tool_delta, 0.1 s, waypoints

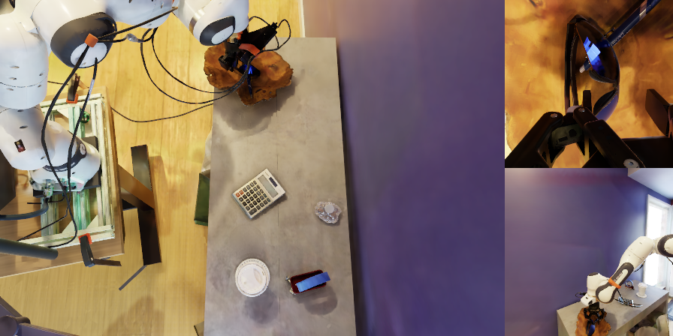R -52 1123 725, 0 100 1, -60 0 -80, 56. Camera 1192, 0 95 30, 100 0 0

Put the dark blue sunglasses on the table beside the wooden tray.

R505497530500500500501
